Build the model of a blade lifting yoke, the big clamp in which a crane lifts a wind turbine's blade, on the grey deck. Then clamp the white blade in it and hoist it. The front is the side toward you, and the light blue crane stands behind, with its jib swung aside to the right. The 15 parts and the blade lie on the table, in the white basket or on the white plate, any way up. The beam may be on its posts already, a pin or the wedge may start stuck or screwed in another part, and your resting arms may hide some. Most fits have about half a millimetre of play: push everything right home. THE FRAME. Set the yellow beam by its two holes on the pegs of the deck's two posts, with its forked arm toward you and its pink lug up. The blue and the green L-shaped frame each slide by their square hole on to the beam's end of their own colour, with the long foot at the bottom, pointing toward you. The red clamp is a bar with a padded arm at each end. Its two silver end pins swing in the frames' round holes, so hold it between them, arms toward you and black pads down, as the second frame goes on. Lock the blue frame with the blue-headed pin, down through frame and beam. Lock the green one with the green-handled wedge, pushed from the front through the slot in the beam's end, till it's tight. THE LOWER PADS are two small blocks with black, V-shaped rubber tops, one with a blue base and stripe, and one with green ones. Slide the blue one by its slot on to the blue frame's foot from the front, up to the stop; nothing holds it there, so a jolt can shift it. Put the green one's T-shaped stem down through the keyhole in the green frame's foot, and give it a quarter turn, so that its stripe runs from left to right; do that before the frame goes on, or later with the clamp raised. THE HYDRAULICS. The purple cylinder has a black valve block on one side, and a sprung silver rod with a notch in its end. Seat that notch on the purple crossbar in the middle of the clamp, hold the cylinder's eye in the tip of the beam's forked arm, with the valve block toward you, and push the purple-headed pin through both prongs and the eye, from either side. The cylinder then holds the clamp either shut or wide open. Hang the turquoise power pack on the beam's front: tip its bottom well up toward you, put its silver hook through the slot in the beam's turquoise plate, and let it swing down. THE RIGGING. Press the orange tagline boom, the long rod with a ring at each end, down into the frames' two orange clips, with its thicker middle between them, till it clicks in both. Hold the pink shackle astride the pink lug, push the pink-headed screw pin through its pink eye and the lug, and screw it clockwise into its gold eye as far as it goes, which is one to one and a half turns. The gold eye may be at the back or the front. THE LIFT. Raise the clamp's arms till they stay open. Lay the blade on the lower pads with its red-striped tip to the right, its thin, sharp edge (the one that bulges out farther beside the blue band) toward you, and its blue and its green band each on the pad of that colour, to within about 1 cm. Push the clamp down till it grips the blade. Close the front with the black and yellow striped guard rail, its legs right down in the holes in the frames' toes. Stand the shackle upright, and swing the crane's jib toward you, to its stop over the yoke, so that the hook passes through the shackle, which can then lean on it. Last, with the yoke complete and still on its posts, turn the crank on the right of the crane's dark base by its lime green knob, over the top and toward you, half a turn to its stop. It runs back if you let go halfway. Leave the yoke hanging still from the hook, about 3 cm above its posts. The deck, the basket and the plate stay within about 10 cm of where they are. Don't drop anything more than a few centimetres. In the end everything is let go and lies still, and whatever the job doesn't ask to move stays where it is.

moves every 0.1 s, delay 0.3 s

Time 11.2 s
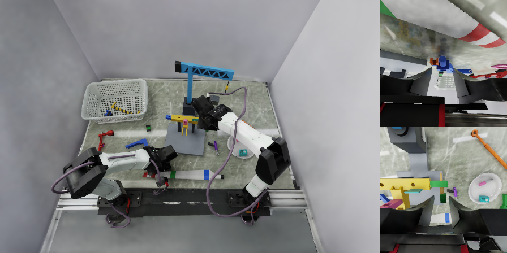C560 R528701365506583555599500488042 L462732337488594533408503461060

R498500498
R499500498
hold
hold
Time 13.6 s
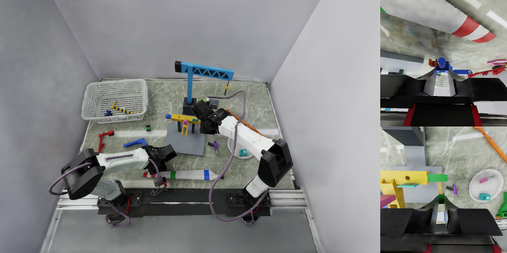C560 R528704361506584554599500490015 L461729336486594532408500461031

R500498483 L506480504502499497490
R500497486 L507482504502500497490
R500498486 L507483504502500496490
R501498486 L506483504502500496490
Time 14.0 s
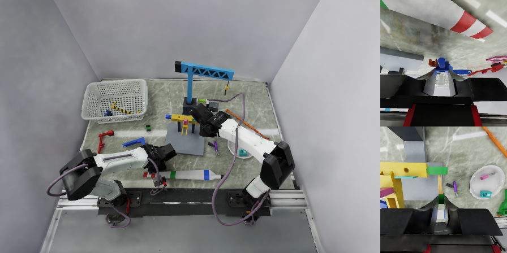C560 R528704357506584554599500490016 L460727336485594532408498461031

R501496488 L507483504502500496490
R500493493 L508485504502500496490
R500491497502502502490 L507487504502500496490
R500492498502502502490 L507489504502500497490
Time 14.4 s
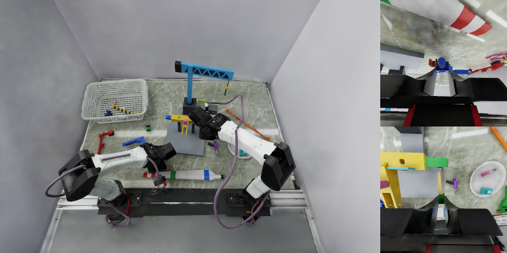C560 R528705354507585552600498491016 L460725336485594532408499461031

R501492498 L507489504502500497490
R501492498 L507489504502500496490
R501493498 L506491503502500497490
R500495499 L503494502
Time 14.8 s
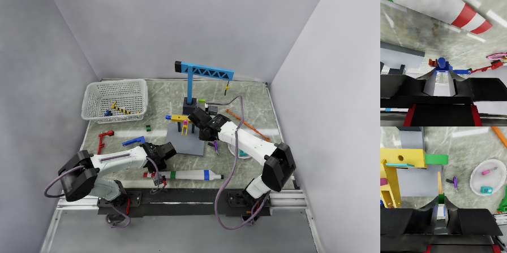C560 R528705353507585552600498490016 L461724336485594532408499461031

L502498500
hold
R501500502
R500500502
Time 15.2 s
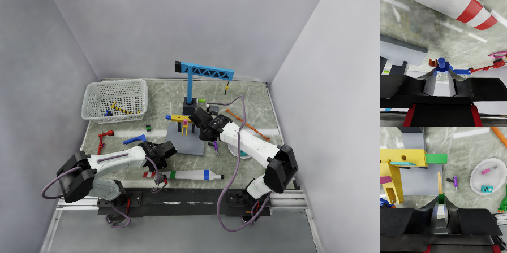C560 R528703352505585553599500489016 L462722337488593534408502461031

R500500503
R500500502
R500500502
hold
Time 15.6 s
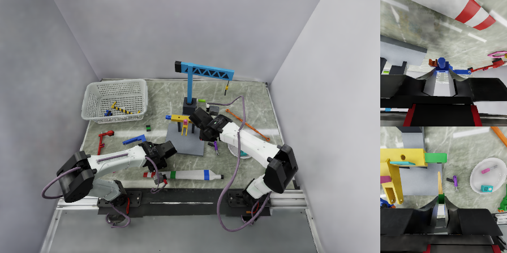C560 R528703352506585553599500489016 L462722337487593533408501461031

hold
hold
hold
hold
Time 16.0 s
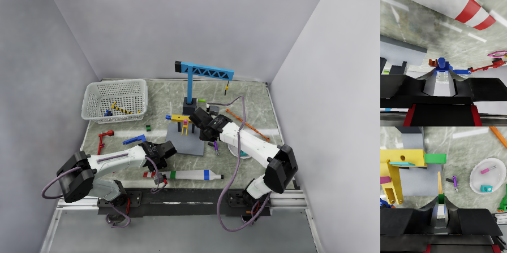C560 R528703352506585553599500489016 L462722337487593533408501461031

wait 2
R502499498499499500490 L499499498497499498490
R506498495 L499497495494498497490
R515498493499497501490 L501489494490495492490
R523499491499496502490 L501481493486493489490
R532505498499495503490 L501476494485490486490
R535509509500495505490 L502473493485490484490
R528512513499494505490 L502479491486493486490
R522518518499494504490 L501483490487494487490
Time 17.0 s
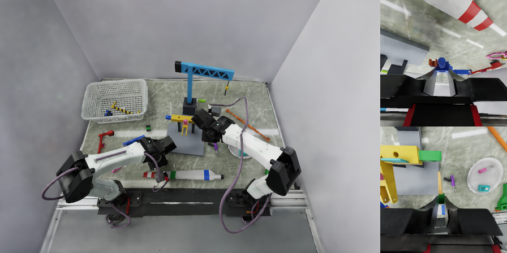C560 R532703350506585553599499490016 L463718337492596526410505456031

R517520521499493504490 L502484490487494488490
R519522525500494505490 L503482491487493487490
R513518520500495504490 L503485493490495489490
R509524521499495504490 L504486493490495488490
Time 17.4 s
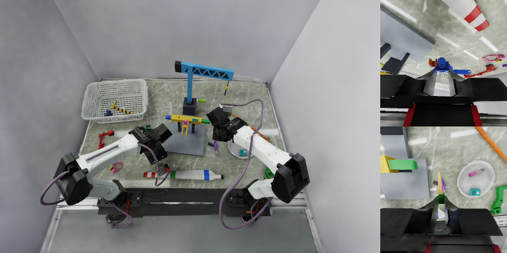C560 R544707354506585552599500489016 L464711338503599516416511447031

R505530523498495503490 L504487492489494488490
R508537526497496503490 L505483494488493486490
R505541527496498503490 L508480496487491484490
R497541527497497504490 L509480496485490482490
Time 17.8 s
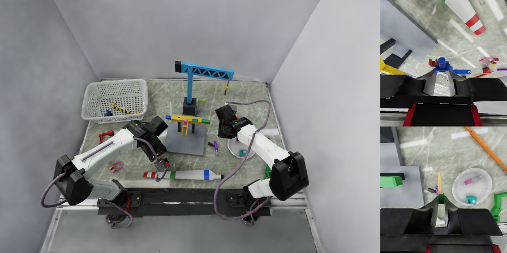C560 R550712361505585553599501489016 L464706338512599509421515441031

R493529520499497504490 L508487493486493485490
R489524519500496504490 L509487493486493484490
R488519519501497504490 L511486492485492482490
R490520515501497504490 L512484495483490479490
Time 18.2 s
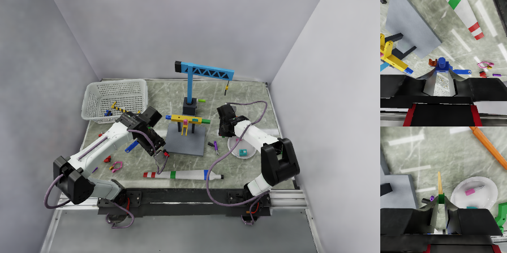C560 R553725368506588548599500487016 L465699340524597503430520432031

R492520511500497504490 L513483497483489477490
R493513508501498505490 L514485497483489476490
R494511505501498505490 L516486496482490475490
R496510501500498504490 L516487496483490474490
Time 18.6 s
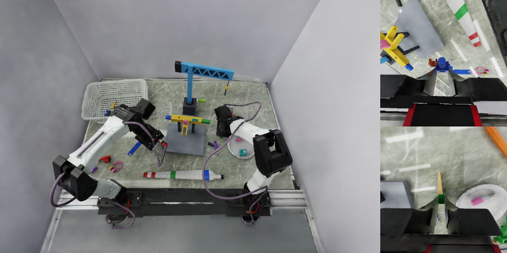C560 R552733371507589546599499488016 L466695341537593496440521423031

R497510499499498503490 L516488497483490474490
R498508498498498503490 L516490497483489474490
R498507498498498503490 L516491498483489474490
R498506497498498503490 L516493498483489474490
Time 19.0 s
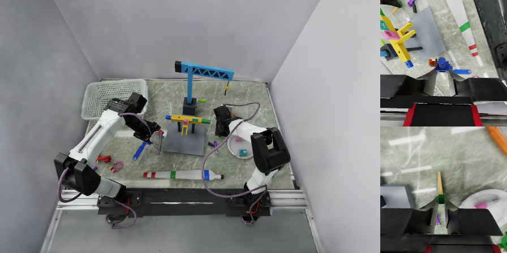C560 R551734373505587548599501488016 L466692343553584491454520414031

R498506497498498503490 L516496499483489473490
R499506497498498503490 L516500498483489473490
R500505498 L516501499483489473490
R500502499 L516500500484489474490
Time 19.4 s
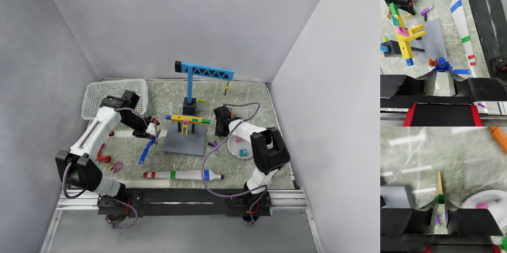C560 R550735373504588548599501489016 L467691345568572488468515406031

R499502499 L515499501486489475490
R500502498 L514497500489492478490
R500502498 L512496499491494481490
R500502498 L511494499494497485490
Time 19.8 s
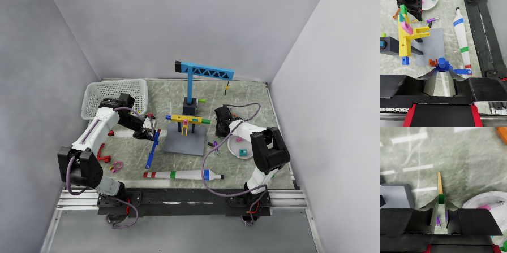C560 R550736373502588547599503490016 L468693345580559488481506402031

R500502498 L510494498495498487490
R500501498 L509495497496499489490
R500502498 L508495496496499490490
R500502498 L508495496496499490490
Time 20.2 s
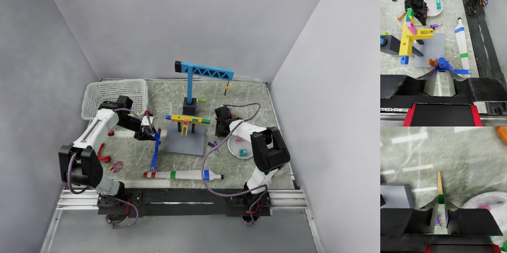C560 R550736373502588547599504490016 L470694346585551490487501401031

R500502498 L507495496496499490490
R500502498 L507495496497499491490
R500502498 L506494498498499492490
R500502498 L505494499499500494490
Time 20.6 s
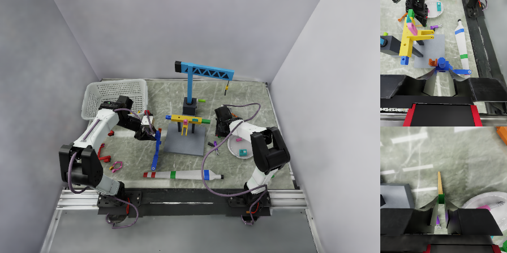C560 R550736373502588547599504490016 L470694346586549489488500401031

R500502498 L504494500500500496490
R500502498 L502496500
R500502498 L501498500
R500501498
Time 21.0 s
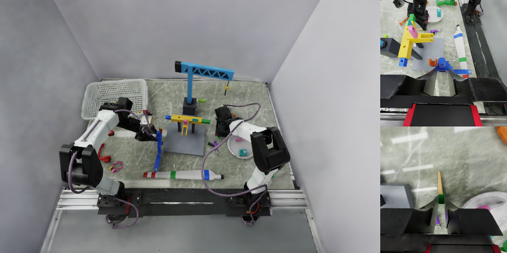C560 R550736373502588547599504490016 L471693345589544489489498401031

R500501498
R500501498
R500501499
R500501500
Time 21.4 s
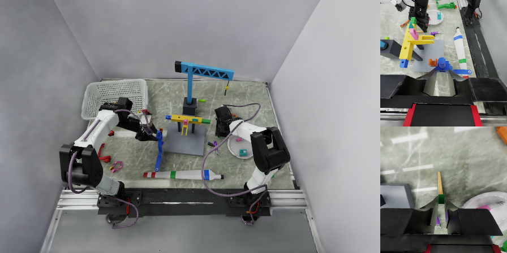C560 R550736373502588547599504490016 L472693345590542489489498401031

R500501500500500500514
R500501500500500500512
R500501500500500500511
R502501499
R502501499
R502501499
R502500499
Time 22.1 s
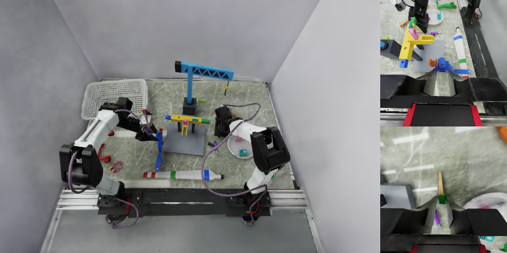C560 R550736373500588548599505491027 L472693345590542489489498401031

R502501499
R502497494498500499500
R503492490497501498500
R502481488497499499500
R500469487
R501461490503494502500
R499453498510489506500
R498447499516483509500
R501449493516481510500
R496452488516479511500
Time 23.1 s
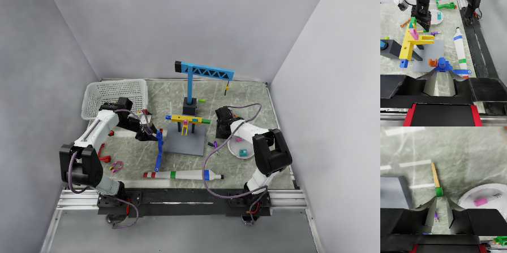C560 R551733368501590543600502492027 L472693345590542489489498401031

R490451487517478511500
R481450485518477511500
R476449484519477511500
R470449485519478511500
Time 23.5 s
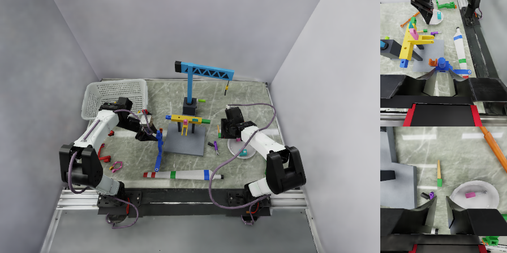C560 R554721364487584552599510507027 L472693345590542489489498401031

R465451484519478511500
R458452483519478511500
R452452483519478512500
R446450485521478513500
